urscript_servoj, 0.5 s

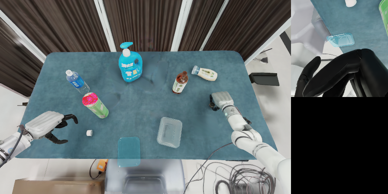R joints 45 -89 10 -39 -61 20 -13, 526 -444 14, 1 34 -94, 100 -3 0, 29, tips -28 96 118, -47 121 140, -53 91 109, -55 90 77, -78 87 74. L joints -4 -49 -59 -110 5 -6 70, 360 270 205, -25 -60 -76, 95 -32 -6, 69, tips 13 83 134, 29 142 146, 25 93 80, 41 90 71, 60 84 65. Camera 257 -35 766, 40 -1 -91, -3 -100 0
servoj([0.7812, -1.5582, 0.1788, -0.6777, -1.0669, 0.3451, -0.2336]) # right
rq_move(185) # right
set_thumb([-0.028, 0.096, 0.118]) # right
set_index([-0.047, 0.121, 0.140]) # right
set_middle([-0.053, 0.091, 0.109]) # right
set_ring([-0.055, 0.090, 0.077]) # right
set_little([-0.078, 0.087, 0.074]) # right
servoj([-0.0737, -0.8498, -1.0286, -1.9183, 0.0856, -0.1058, 1.2207]) # left
rq_move(84) # left
set_thumb([0.013, 0.083, 0.134]) # left
set_index([0.029, 0.142, 0.146]) # left
set_middle([0.025, 0.093, 0.080]) # left
set_ring([0.041, 0.090, 0.071]) # left
set_little([0.060, 0.084, 0.065]) # left

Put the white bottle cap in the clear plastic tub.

servoj([0.7816, -1.5575, 0.1788, -0.6790, -1.0635, 0.3453, -0.2378]) # right
rq_move(255) # right
set_thumb([-0.028, 0.096, 0.119]) # right
servoj([-0.3435, -1.3773, -0.6166, -2.1097, 0.3476, 1.0844, 1.4160]) # left
rq_move(122) # left
set_thumb([0.012, 0.087, 0.130]) # left
set_index([0.030, 0.135, 0.146]) # left
